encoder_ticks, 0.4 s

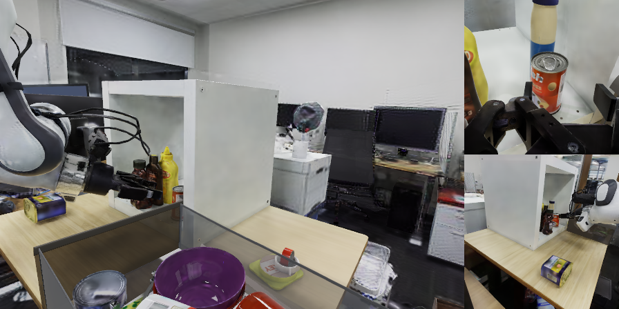R joints -13 7 17 -151 -143 124 -14, 551 -65 133, 84 -44 -32, -46 -89 1, 68. Camera 140 -591 373, 80 56 -21, 58 -81 5
1900,2133,2236,328,419,3460,1885,68

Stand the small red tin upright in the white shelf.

1899,2138,2236,333,418,3459,1885,68
